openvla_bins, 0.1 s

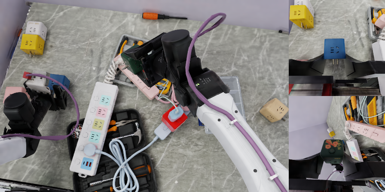R -28 -98 625, -50 -41 76, 34 72 61, 58. L -309 -23 795, 15 -72 68, 99 15 -7, 60. Camera 787, 0 -30 -95

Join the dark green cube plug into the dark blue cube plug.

128 128 128 128 128 128 127 128 127 123 128 128 128 126
